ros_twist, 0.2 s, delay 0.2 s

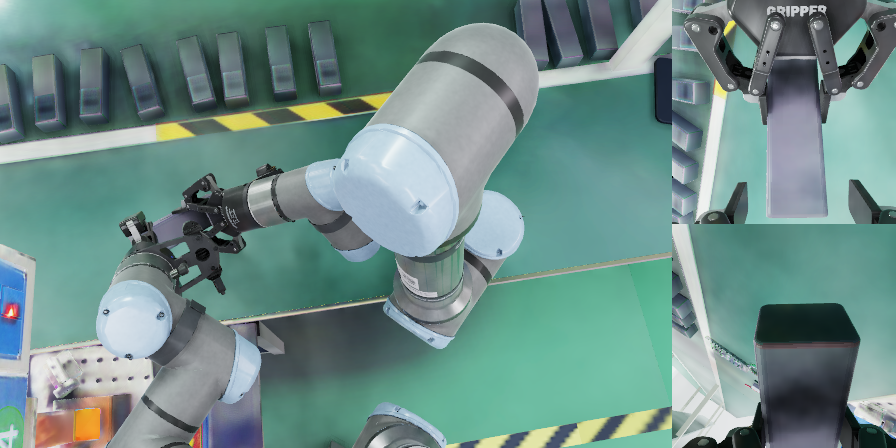R 458 -61 144, 74 42 -52, -67 53 -53, 50. L 457 0 205, 42 -33 -84, -66 52 -54, 70. Camera 107 63 1045, 12 -25 -96, -90 -44 0

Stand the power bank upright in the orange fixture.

right_twist: {linear: {x: 0.000, y: -0.002, z: -0.001}, angular: {x: 0.00, y: 0.00, z: 0.00}}
right_gripper: {position: 0.009}
left_twist: {linear: {x: 0.000, y: 0.000, z: 0.000}, angular: {x: 0.00, y: 0.00, z: 0.00}}
left_gripper: {position: 0.070}
